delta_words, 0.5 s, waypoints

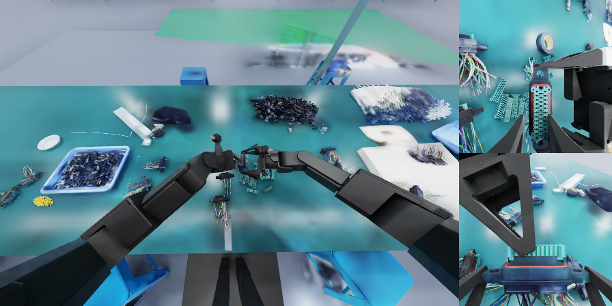R 61 492 241, -96 25 13, 13 -1 99, 93. L 29 474 234, 66 66 36, 73 -68 -9, 22. Base. Camera 628, 0 87 50, 100 0 0

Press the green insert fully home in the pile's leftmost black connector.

R right 3 down 2 tipaway 0 close 41 L left 2 up 5 away 3 tipaway 0 open 2 B500500500
